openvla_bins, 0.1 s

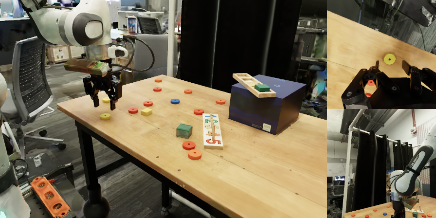R -203 -9 909, 0 92 40, -91 -16 38, 61. Camera 397, 0 -92 -40

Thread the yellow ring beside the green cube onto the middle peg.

128 131 129 128 128 128 188
